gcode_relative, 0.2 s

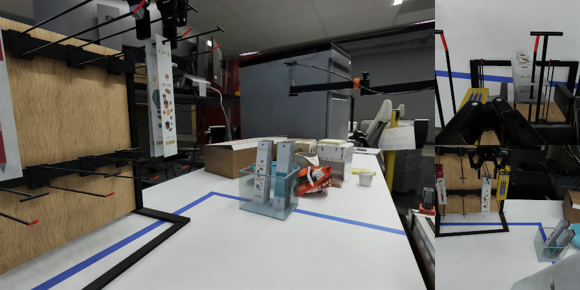R 461 145 387, 1 0 -100, -9 100 0, 53. Camera 191 398 267, 54 -83 -13, -84 -54 -2

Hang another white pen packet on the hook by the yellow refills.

G91 G1 X-19.3 Y-1.7 Z1.0 A0.0 B0.0 C0.0 S53.1
